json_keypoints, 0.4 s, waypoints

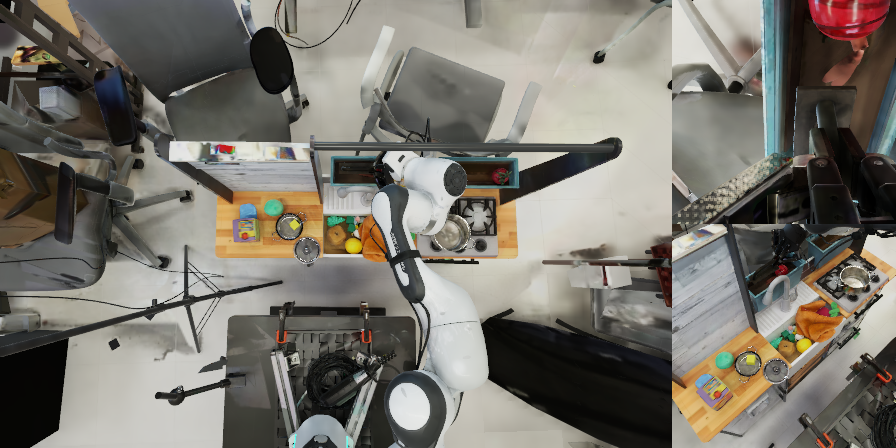R 801 -120 342, 29 42 -86, -94 -4 -34, 11. Camera 528 -16 1308, 10 0 -99, 4 -100 0
{"arm": {"points": [765.8, -170.2, 445.3, 815.2, -119.3, 347.3, 786.4, -120.6, 336.9]}}

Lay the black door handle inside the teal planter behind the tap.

{"arm": {"points": [763.9, -168.8, 444.7, 808.2, -117.9, 345.0, 789.4, -118.7, 338.2]}}
